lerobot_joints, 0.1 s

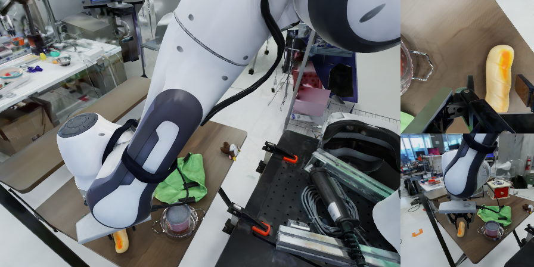R joints 28 52 1 -96 0 148 62, 572 319 34, -3 0 -100, 55 83 -2, 54. Camera 231 478 630, 41 -64 -65, -84 -54 0
{"j1.pos": 28.1, "j2.pos": 52.3, "j3.pos": 0.6, "j4.pos": -96.0, "j5.pos": -0.4, "j6.pos": 147.9, "j7.pos": 62.3, "grip.pos": 62}

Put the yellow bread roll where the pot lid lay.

{"j1.pos": 28.3, "j2.pos": 56.1, "j3.pos": 0.4, "j4.pos": -92.4, "j5.pos": -0.8, "j6.pos": 149.5, "j7.pos": 62.2, "grip.pos": 62}
